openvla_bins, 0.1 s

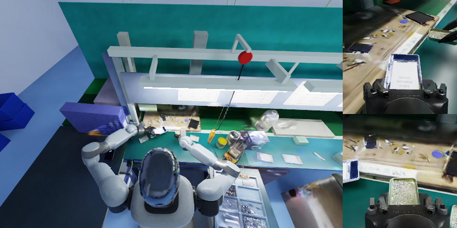R 71 192 1322, -13 -8 99, 99 -12 12, 62. L -136 174 1348, 67 13 73, 48 66 -57, 79. Camera 1193, 1 -66 -75

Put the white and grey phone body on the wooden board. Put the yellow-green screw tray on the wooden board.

122 123 132 129 129 131 52 124 122 133 128 119 116 94
